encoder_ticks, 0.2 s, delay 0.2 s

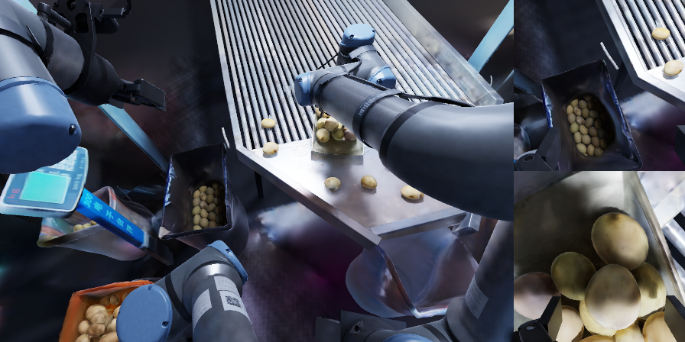R joints -68 -121 -87 -62 90 -135, 666 -128 86, -1 0 -100, 41 91 -1, 81. L joints -45 -53 -111 -85 70 41, 370 306 418, 46 -2 -89, -1 -100 2, 87. Camera 67 -1 755, 47 14 -87, 16 -98 -7
1272,668,1055,1338,3074,515,81,1536,1440,780,1077,2848,2510,87

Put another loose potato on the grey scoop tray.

1273,690,1077,1297,3074,515,80,1536,1440,780,1077,2848,2510,88
